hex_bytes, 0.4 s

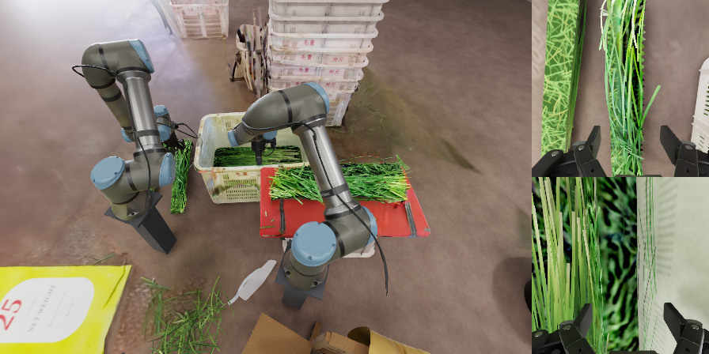R -32 1059 892, 2 94 -35, 6 -35 -94, 87. L -543 1106 1049, 0 100 0, 100 0 9, 75. Camera 1305, 0 79 62, 100 0 0

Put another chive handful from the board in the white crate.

8068A13089A27F781A0387FE800809800800800272
